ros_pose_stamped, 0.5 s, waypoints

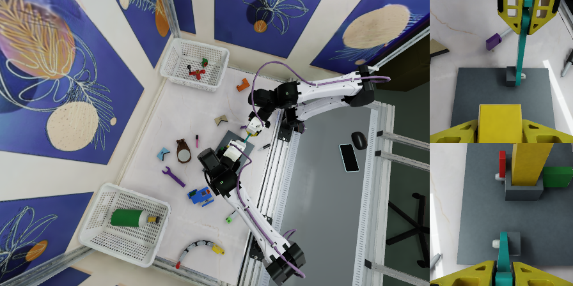R 201 -143 128, 18 65 -74, 97 -26 1, 8. L 256 -28 178, -17 -73 -66, -97 23 0, 22. Camera 293 115 847, 8 -22 -97, -95 -31 -1
right_pose: {position: {x: 0.2009, y: -0.1427, z: 0.1275}, orientation: {x: -0.739, y: -0.568, z: -0.290, w: 0.218}}
right_gripper: {position: 0.0079}
left_pose: {position: {x: 0.2565, y: -0.0282, z: 0.1785}, orientation: {x: 0.564, y: -0.715, z: 0.256, w: 0.324}}
left_gripper: {position: 0.0220}

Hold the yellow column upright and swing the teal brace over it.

right_pose: {position: {x: 0.2107, y: -0.1210, z: 0.1318}, orientation: {x: -0.737, y: -0.566, z: -0.293, w: 0.224}}
right_gripper: {position: 0.0043}
left_pose: {position: {x: 0.2567, y: -0.0281, z: 0.1785}, orientation: {x: 0.564, y: -0.715, z: 0.256, w: 0.324}}
left_gripper: {position: 0.0000}
